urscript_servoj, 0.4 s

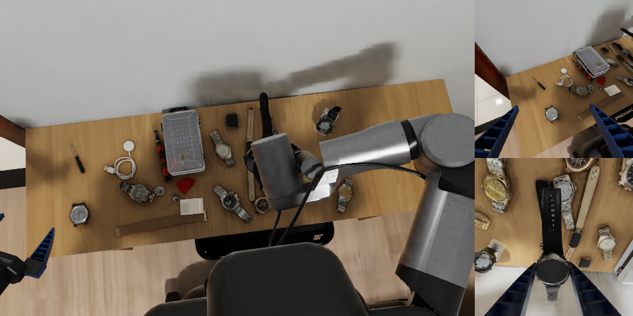R joints -94 -52 89 -123 116 -80 8, 370 -98 111, 35 -8 -93, -1 100 -9, 45. L joints 35 41 69 -130 -73 -80 -58, 243 407 261, 74 -31 -59, -38 -92 1, 101. Camera 151 8 1031, 22 -3 -97, -13 -99 0
servoj([-1.6416, -0.9029, 1.5570, -2.1462, 2.0249, -1.3955, 0.1437]) # right
rq_move(142) # right
servoj([0.6121, 0.7097, 1.2048, -2.2728, -1.2744, -1.3916, -1.0095]) # left
rq_move(0) # left

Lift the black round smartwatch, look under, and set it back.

servoj([-1.6189, -1.0168, 1.5169, -2.0756, 1.8734, -1.3183, 0.0104]) # right
rq_move(167) # right
